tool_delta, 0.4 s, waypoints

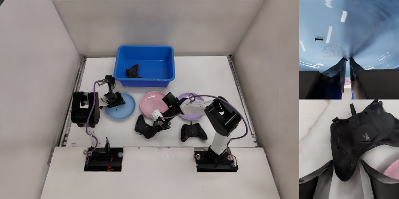R 32 928 329, -75 48 -45, -51 1 86, 46. L -184 949 506, 14 99 6, -33 -1 95, 9. Camera 967, -1 87 49, 100 1 0

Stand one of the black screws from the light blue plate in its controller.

R499501499499499501497 L502495501503501499491
